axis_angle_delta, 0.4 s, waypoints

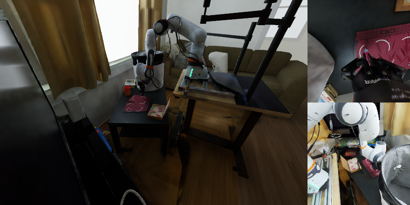R 503 83 60, -7 -1 -100, -2 100 -1, 13. Camera -36 1172 744, 29 -78 -55, -94 -35 0

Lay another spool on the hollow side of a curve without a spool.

position: 0.3 0.5 -3.1; rotation: 0.25 0.63 0.73 1.8; gripper: 0.0
